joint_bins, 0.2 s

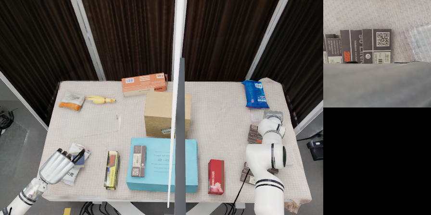R joints 72 -92 -54 -32 28 -7 -22, 517 -430 33, -19 26 -95, 91 -30 -27, 67, tips -21 80 131, -34 135 145, -31 76 88, -43 78 70, -59 76 60. L joints 9 -88 -57 -47 -15 -95 170, 300 362 207, 56 -34 -76, 43 -66 61, 86, tips 2 72 139, 15 144 149, 19 75 87, 34 77 76, 49 78 63. Camera -33 17 1200, 49 2 -87, 3 -100 -1

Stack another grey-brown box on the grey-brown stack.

124 123 126 133 128 129 132 71 129 131 125 128 121 128 128 128 128 128 128 128 128 128 128 128 128 128 128 128 128 128 220 128 128 128 128 128 128 128 128 128 128 128 128 128 128 128
